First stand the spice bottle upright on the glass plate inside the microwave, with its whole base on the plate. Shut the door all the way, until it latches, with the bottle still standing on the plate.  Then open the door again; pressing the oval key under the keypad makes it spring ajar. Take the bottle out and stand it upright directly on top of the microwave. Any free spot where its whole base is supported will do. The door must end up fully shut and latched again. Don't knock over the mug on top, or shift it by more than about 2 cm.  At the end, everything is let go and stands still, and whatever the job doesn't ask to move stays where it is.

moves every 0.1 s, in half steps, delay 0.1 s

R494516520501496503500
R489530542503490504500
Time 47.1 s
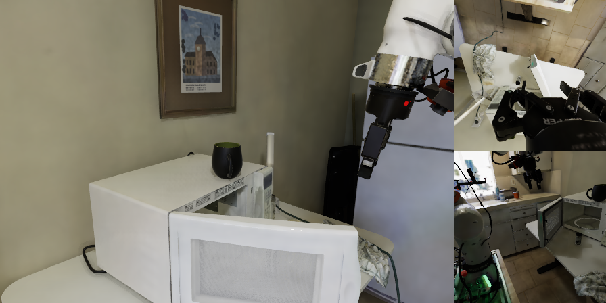C513 R568543385488599512446503416088e686475329

R482546563503486506500
R480558580503482508500
R480564589504482509500
R486546569504486505500
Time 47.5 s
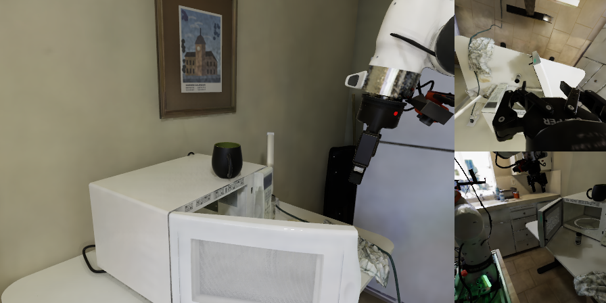C513 R566549392484598511451502413088e684474332

R487546568504486505500
R483544570505484507500
R480550580507480508500
R487544568505484507500
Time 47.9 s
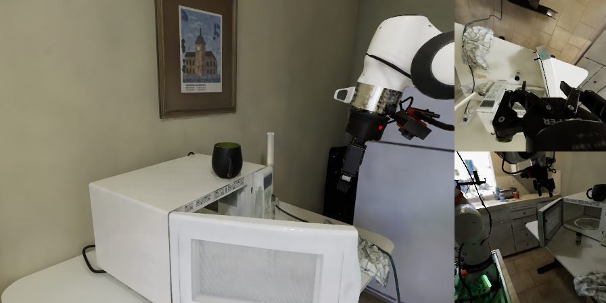C513 R563556402480597510456501410088e679472336

R485550567505484507500
R482552568506484510500
R480558573507482513500
R484548560503486511500
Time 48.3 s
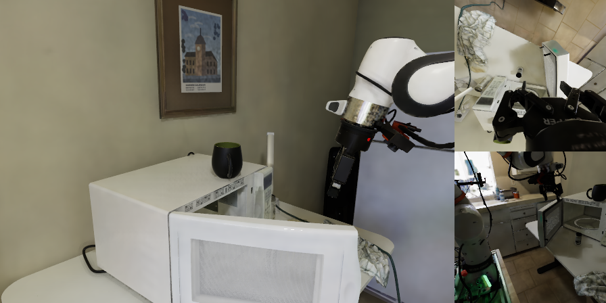C513 R561563412476596511463502407088e674471342

R484552557501486514500
R479554557502484517500
R477562560503482520500
R484552548503486515500
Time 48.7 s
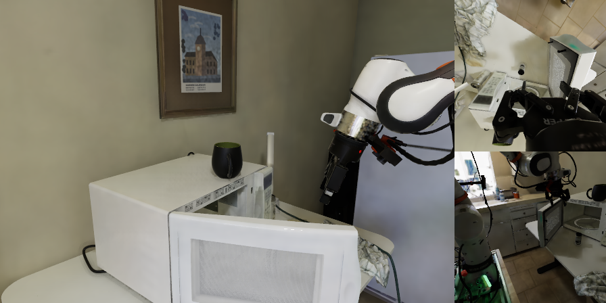C513 R559571421470595511469501405088e669471347

R483556550504486518500
R480558551505486521500
R479566557505486525500
R485556549506488519500
